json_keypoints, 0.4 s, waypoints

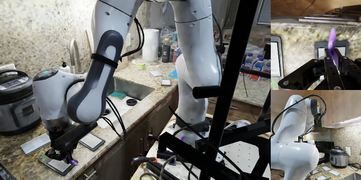R 350 352 43, 1 -1 -100, 6 100 -1, 12. Camera -89 639 577, 42 -78 -47, -88 -48 0
{"arm": {"points": [349.0, 353.1, 163.1, 348.8, 336.5, 43.2, 350.8, 368.3, 43.0]}}

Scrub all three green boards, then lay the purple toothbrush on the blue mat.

{"arm": {"points": [349.3, 357.2, 153.7, 351.9, 346.9, 33.7, 352.1, 367.3, 33.7]}}
